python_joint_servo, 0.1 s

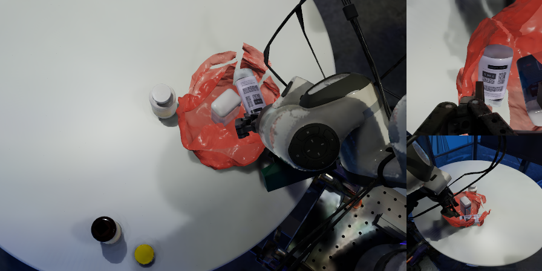R joints -21 -1 -6 -158 -92 175 103, 397 -133 104, 34 -28 -90, 62 78 -1, 56. Camera 314 199 1184, 14 -21 -97, -83 -56 0
arm.servo_j([-0.363, -0.021, -0.109, -2.766, -1.604, 3.052, 1.799])
arm.gripper.move(0.056)

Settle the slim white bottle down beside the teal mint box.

arm.servo_j([-0.364, 0.065, -0.111, -2.700, -1.714, 3.071, 1.912])
